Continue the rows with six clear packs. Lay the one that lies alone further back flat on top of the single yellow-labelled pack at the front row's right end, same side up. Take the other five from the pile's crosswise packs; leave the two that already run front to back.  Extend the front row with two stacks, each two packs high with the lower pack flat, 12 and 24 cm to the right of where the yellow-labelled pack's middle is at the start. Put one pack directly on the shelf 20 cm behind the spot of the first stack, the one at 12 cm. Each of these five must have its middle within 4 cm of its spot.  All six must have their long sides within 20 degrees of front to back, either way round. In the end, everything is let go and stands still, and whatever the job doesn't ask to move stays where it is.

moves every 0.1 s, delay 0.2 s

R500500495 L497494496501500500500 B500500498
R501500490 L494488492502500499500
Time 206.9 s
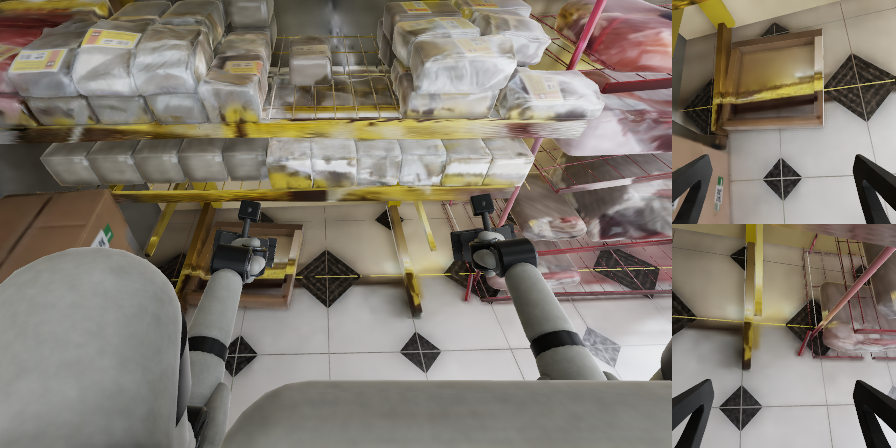C547 R582654387514566574598478501089e571601269 L442657384487567573598522498089e451602267

R501500481499500501500 L490481485503500498500
R502502474497501502500 L484481477503500497500
R502503475498501502500 L485483477503500498500
R504502474498501502500e496509476 L486483477502500498500
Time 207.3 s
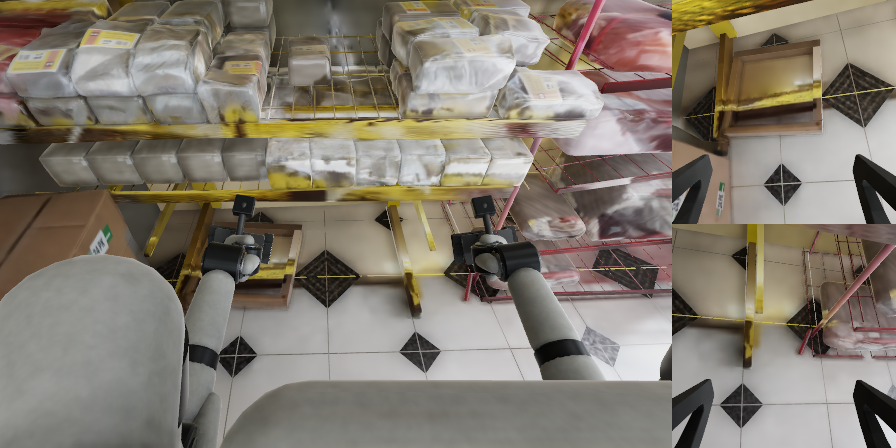C547 R581653382513567574598480502089e572603265 L439647381489564576598520498089e449602262

R504502470e496509472 L487480477502500497500
R502502468498501502500 L484475477504500498500
R498504478498500502500 L491487484
R502503478498500502500 L492490482501501498500
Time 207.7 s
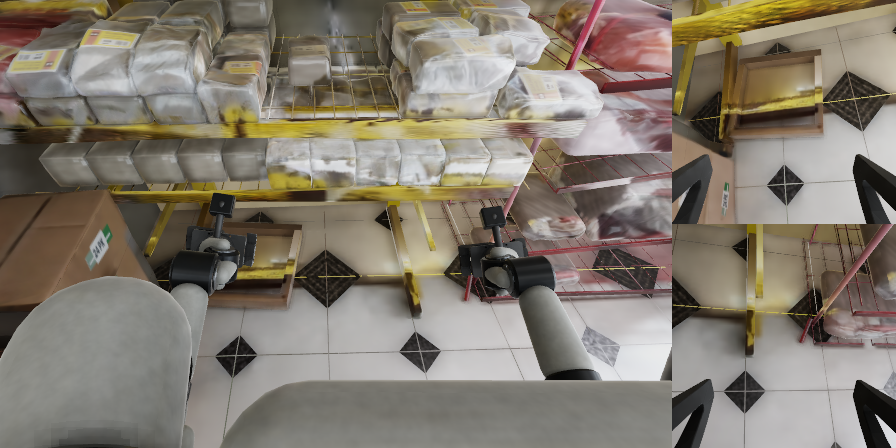C547 R581652372512568573598481501089e572605255 L434637373491559580598518498089e445603252

R502500474498500502500 L488483480502501497500
R502499468498501503500 L483473477504500498500e499501474
R500504477498500502500 L492487485e502501484
R500504477498500502500 L494489484502500498500
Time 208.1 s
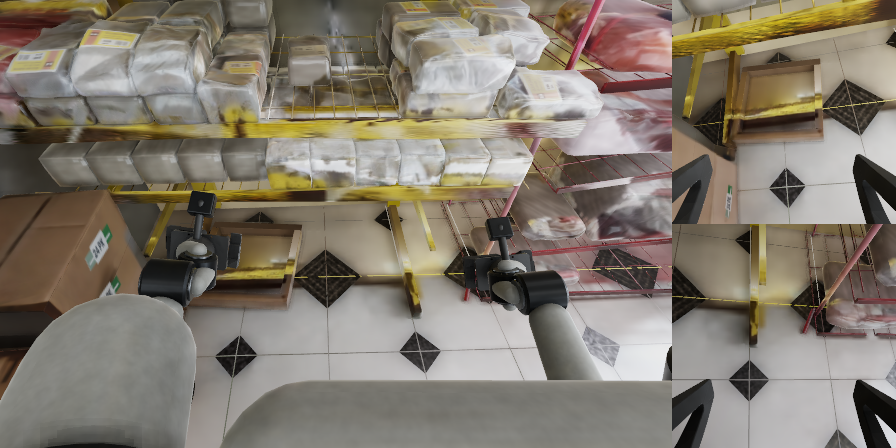C547 R582651363511569571599483501089e572606247 L429628367493556582599516497089e443603244

R500500475498500502500 L489483480503501497500
R500500468498500503500 L484474476504500497500
R500504477498500502500 L492487485
R500503477498500502500 L494488485502501498500
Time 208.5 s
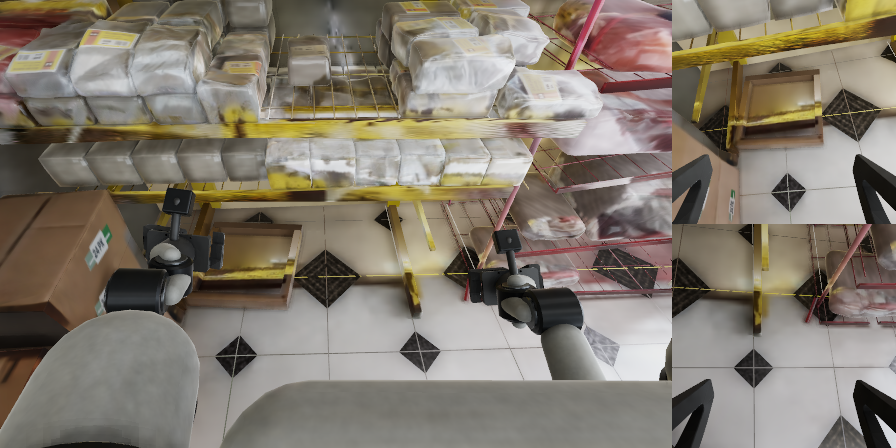C547 R582651354510571570599486501089e572606239 L425620360495552585599514497089e443603237

R500499474498500502500 L489481481503501497500
R500499468498500502500 L484474476504500498500
R498504477497500502500 L493486485e497496486
R499503478497500502500 L493488485502500498500e497495486
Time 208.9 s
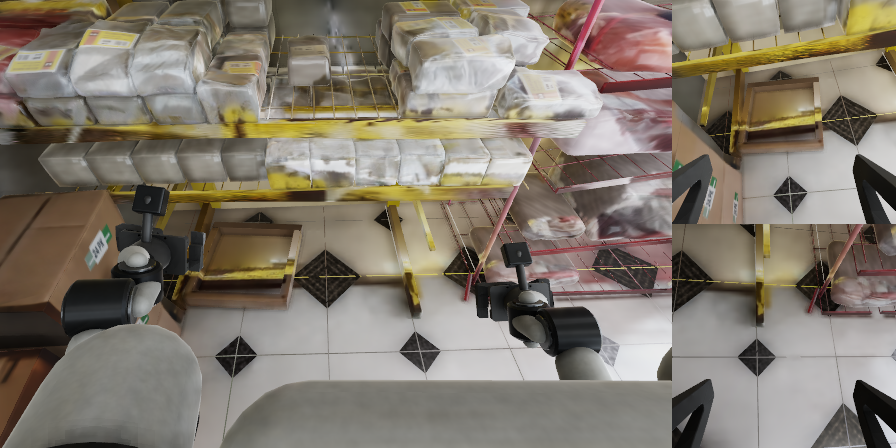C547 R582651345509572569599487500089e571606231 L421612354498549587599513496089e443602231

R500499475499500503500 L488481481503500498500
R500498469499500503500 L483473477504500498500
R498504476497499502500 L493485487
R498501479498499502500e505492482 L492486486502500500500
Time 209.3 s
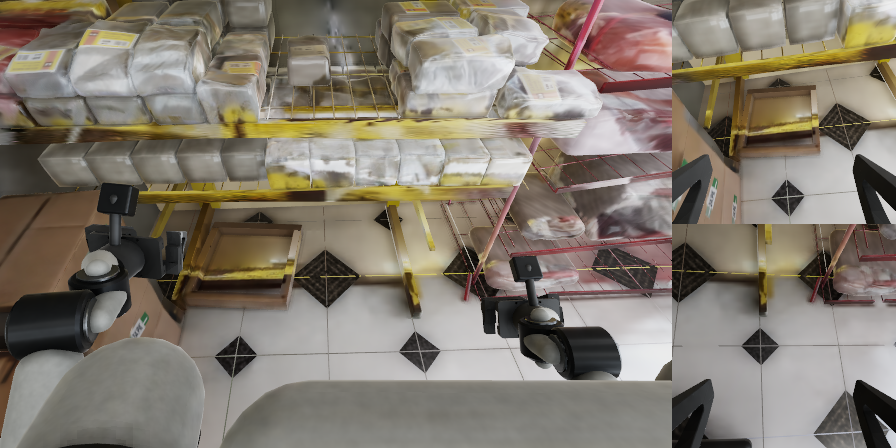C547 R583651336507574567600490500089e571604223 L417604347500545589600508496089e440599225

R499497476e505490478 L490479482504500498500
R501499468498500501500 L483473478504500499500
R499503477 L493486487
R502500480498499500500 L492485486503501499500
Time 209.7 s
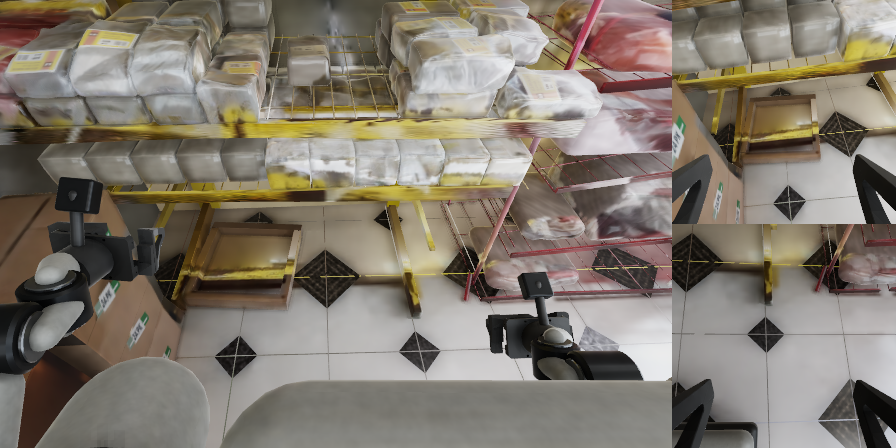C547 R581651326504575566600494500089e575599215 L413595341501541591600507495089e436593218

R499496477 L490479482504501498500
R502499468498499500500 L484472477505499498500
R497503477497498500500 L492485486503500497500
R497499481495501503500 L489482484503500497500
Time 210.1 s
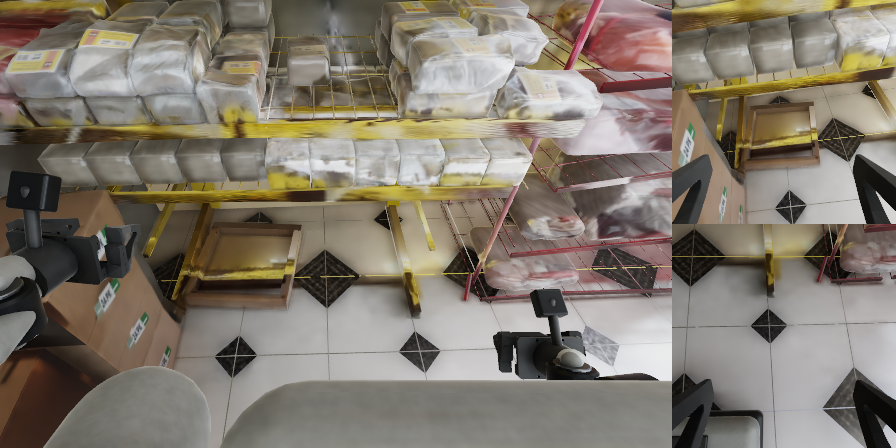C547 R583651318505576565600493501089e585590209 L410587335504537593600506493089e438590214

R497495489497502503500 L491484489
R499495494e470484495 L492492492
R498495495503499501500e490476498 L496496497e513478497
R493488495502500503500 L491485489501498499500e518479496
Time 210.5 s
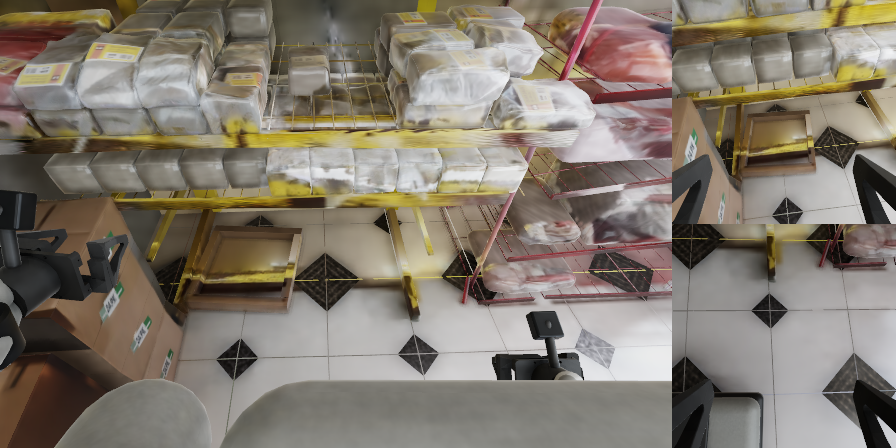C547 R588660311504578562600494502089e587591204 L413591331506534594600504492089e447592208

R503493484500500500500e586426531 L490483489502498498500
R502496478499499501500e579426534 L486476486504499499500
R508501476497500499500e554444527 L490486488
R509499485497499497500 L493492491e516491501
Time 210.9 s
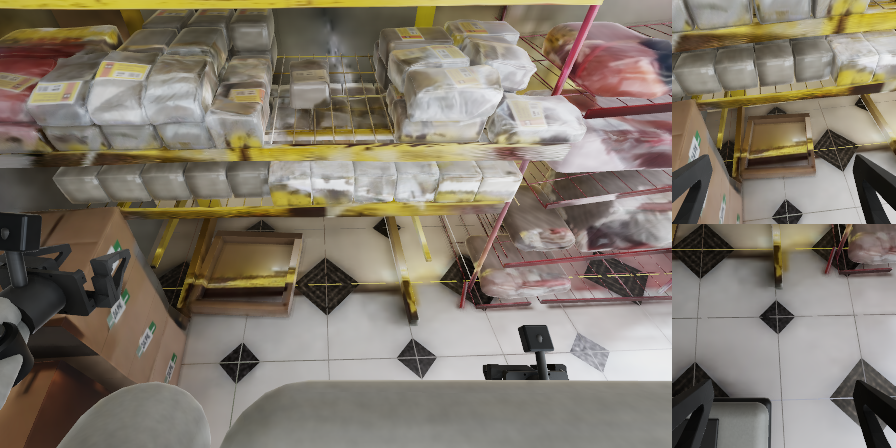C547 R584667305501576565600499498089e593588204 L410596327508532594599503490089e449594206

R498492493501499501500 L492487490501499500500e519493503
R497496487 L491482487503499498500
R500497484498500501500 L490479487503499499500
R500494490 L490483488502499499500
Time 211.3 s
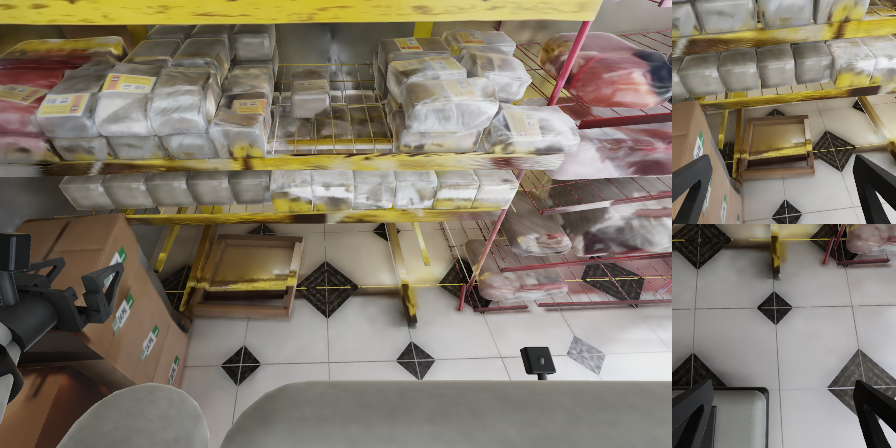C547 R587679300502578563600498500089e605586211 L409603323508530595600502491089e455600205

R498495491 L491487489e515497505
R499498492e506488504 L493490490502499499500e517502509
R500498494 L492490493502498499500
R501499494 L493491494
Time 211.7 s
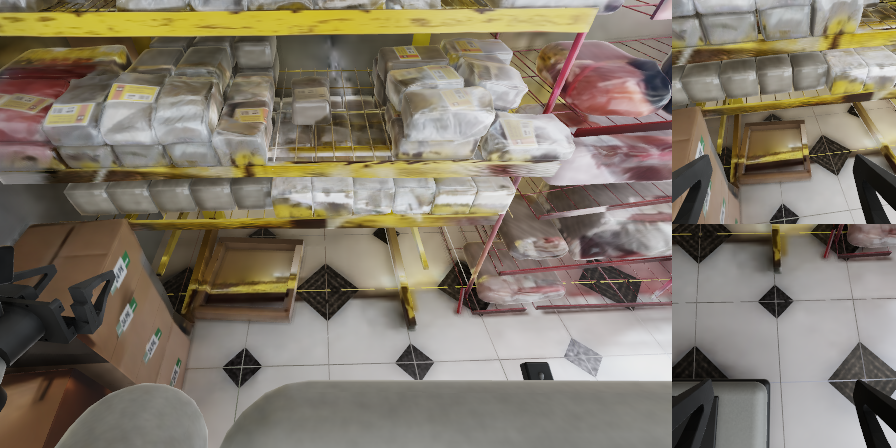C546 R584678300500578562600498502089e605581215 L404599319507529596600500493089e458597206

R500499493499500501500 L493491494502498500500
R500498494 L493492493e513502509
R501499494 L494492493e514503511
R500499495 L494493495
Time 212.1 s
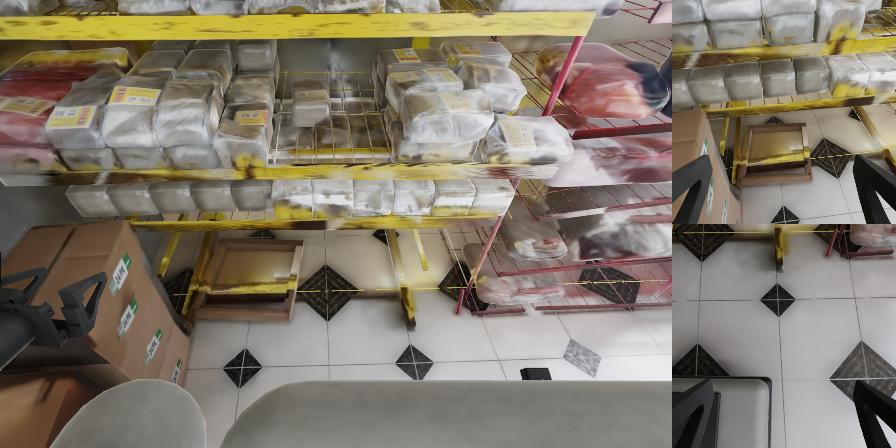C547 R585682296499578562600499502089e606583213 L404601317508527596600500491089e460602206

R500498498 L496496497
L498498498
L498499498
L498499498
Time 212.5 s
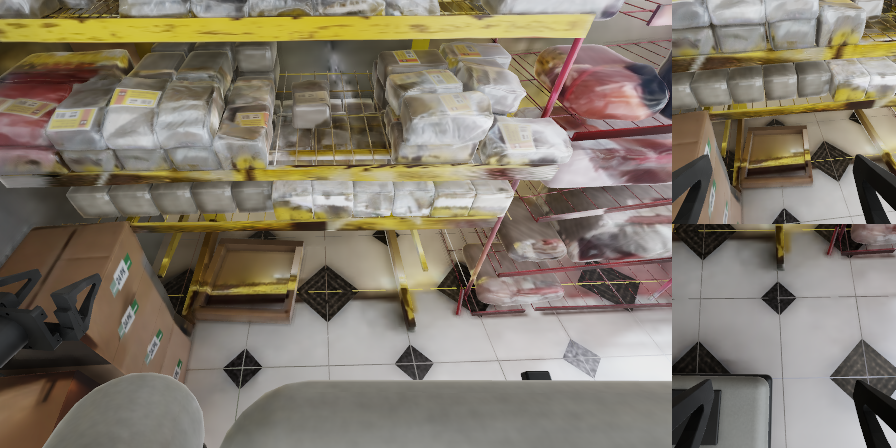C547 R585683295499579562600500502089e606583213 L403600316507527596600500492089e462604208

L498499498
L498499498
L499499499
L499499499
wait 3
B504497501
B508494501
B511491501
B514489501
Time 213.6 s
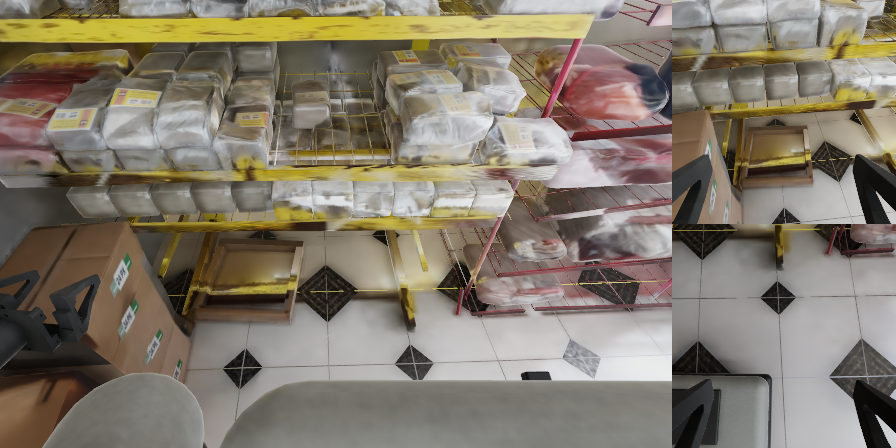C546 R586683295500579562600500500089e606582214 L403600319508526596600500492089e463603211

B515488501
B515488501
B516488501
B516488501
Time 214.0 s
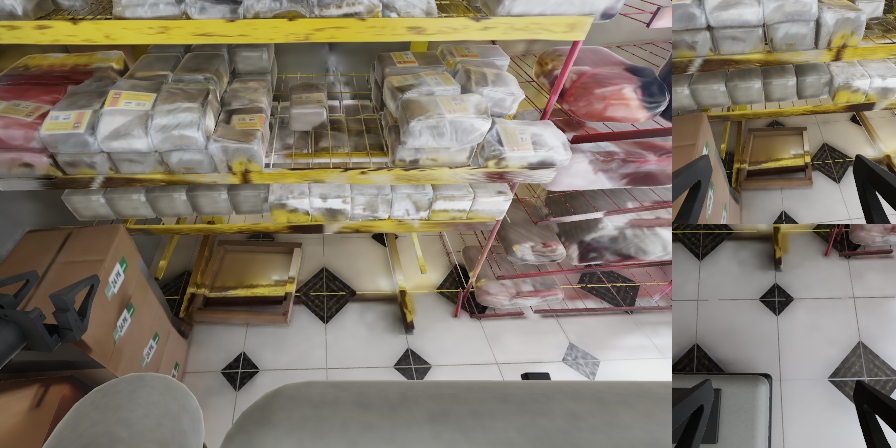C547 R590684295500579562600500501089e611584214 L408601318507526596600500492089e467604210

B516488501
B515488501
B515488500
B515488500
